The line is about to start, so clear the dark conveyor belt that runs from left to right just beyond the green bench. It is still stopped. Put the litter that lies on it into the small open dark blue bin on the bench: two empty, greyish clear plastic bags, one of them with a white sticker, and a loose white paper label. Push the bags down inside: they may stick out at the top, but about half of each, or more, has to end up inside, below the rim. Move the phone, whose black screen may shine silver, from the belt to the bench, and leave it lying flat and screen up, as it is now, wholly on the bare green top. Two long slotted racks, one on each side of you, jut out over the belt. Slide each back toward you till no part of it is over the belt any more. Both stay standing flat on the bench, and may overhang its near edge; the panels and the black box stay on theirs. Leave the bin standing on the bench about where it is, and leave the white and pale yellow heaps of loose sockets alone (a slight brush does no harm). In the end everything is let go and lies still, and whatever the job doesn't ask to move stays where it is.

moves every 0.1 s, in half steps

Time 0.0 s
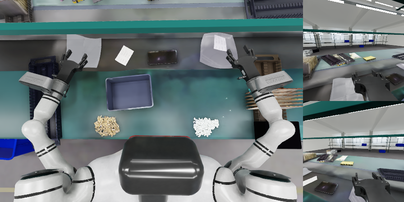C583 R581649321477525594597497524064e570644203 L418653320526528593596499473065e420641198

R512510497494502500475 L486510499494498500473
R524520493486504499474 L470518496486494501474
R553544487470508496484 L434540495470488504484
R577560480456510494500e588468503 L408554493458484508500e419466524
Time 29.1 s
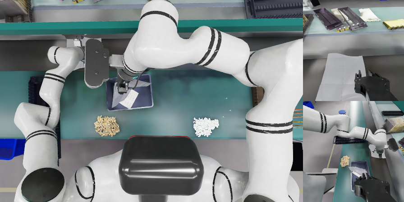C583 R466631281461592498494500600008e549569274 L421699343502588547600500497037e411621253

R466536490 L504536498
R478548495 L504520498
R490556495 L502510502
R496558498 L500508500
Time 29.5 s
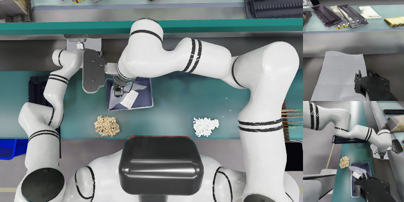C583 R462640280461592498494499600008e546574274 L422703343502588547600500497037e412622253

R498556498 L500506502500500500488
R496554500 L500504502500502500488
R496540498 L502504502500502500479
R498528498 L502504504500500500485
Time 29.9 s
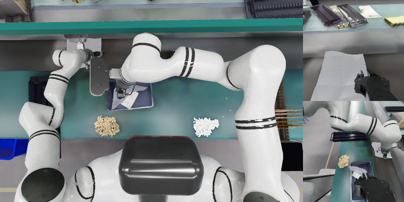C583 R462650280461592498494500600008e546580275 L421704343502588547600500496018e413622253

R498512498 L502504502500500500479
R500504498 L504504502500500500486
L502502502500500500492
L502500500500500500492
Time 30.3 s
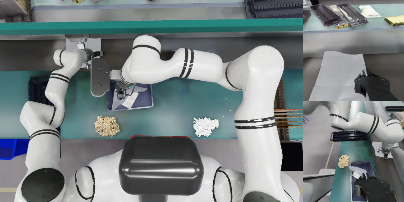C583 R462651280461592498494500600008e546580275 L422704343502588547600500496009e413622253

L500500500500500500492
hold
hold
hold
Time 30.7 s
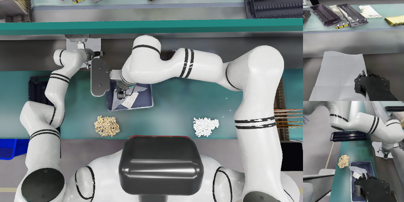C583 R462651280461592498494500600008e546581275 L422704343502588547600500496009e413622253

hold
hold
hold
hold
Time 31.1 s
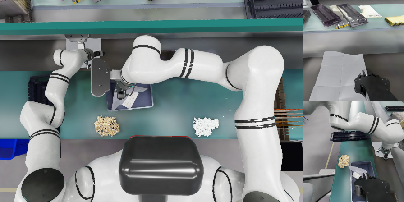C583 R462651280461592498494500600008e546581275 L422704343502588547600500496009e413622253

hold
hold
hold
hold
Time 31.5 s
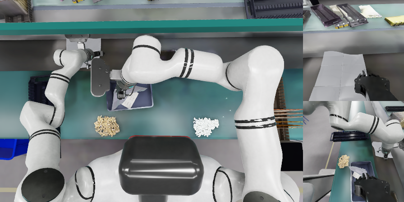C583 R462651280461592498494500600008e546581275 L422704343502588547600500496009e413622253

hold
hold
hold
hold
hold
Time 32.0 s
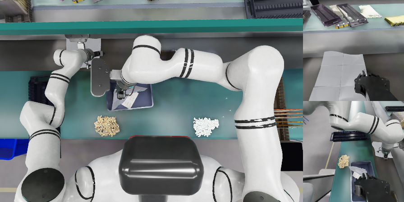C583 R462651280461592498494500600008e546581275 L422704343502588547600500496009e413622253

hold
hold
hold
hold
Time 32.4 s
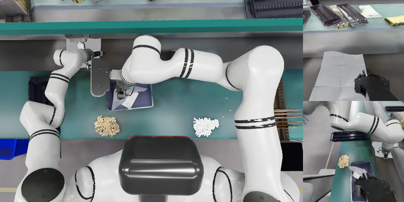C583 R462651280461592498494500600008e546581275 L422704343502588547600500496009e413622253

hold
hold
hold
hold
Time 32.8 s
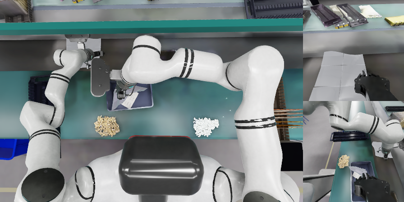C583 R462651280461592498494500600008e546581275 L422704343502588547600500496009e413622253

hold
hold
hold
hold
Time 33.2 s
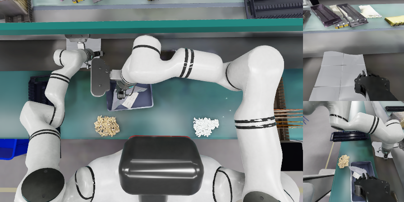C583 R462651280461592498494500600008e546581275 L422704343502588547600500496009e413622253

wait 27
R502508506502500500493 L500492500502500500492
R503516512 L500484498
R509534520502500498493 L496464496504500500492
R513546527504500500493 L492446492508500500492
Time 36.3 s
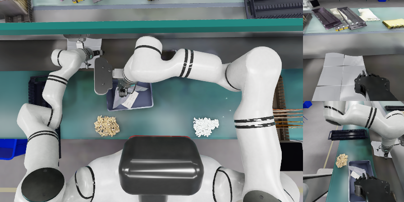C583 R463656283461592500494498600008e547583275 L423699343503587549600499496009e410622251

R525552521 L488436491508500500492
R533554514498500500493 L487434489508498500492
R540554510 L490430491510498501492
R540554508 L491430489508500502492
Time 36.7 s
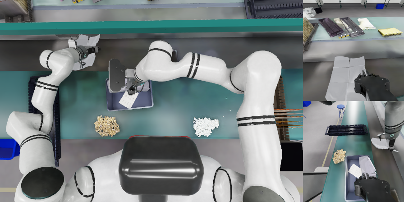C583 R470667286461592499494498600008e553590275 L422685341503584555600499496009e404621246

R540550506 L488436491508500502492
R538546506 L490438493508500500492
R536544506498500500493 L492458492
R540546504 L494472496502498500492
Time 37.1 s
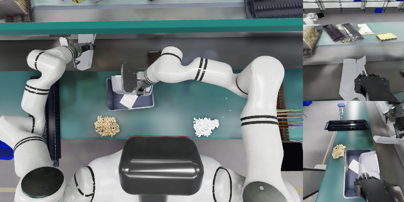C583 R477676287461592499493499600008e560596274 L421674340503581558600500496009e400619245

R530534506 L498488498
R520522503 L498496500
R518516501e508516494
R518514503e504514496
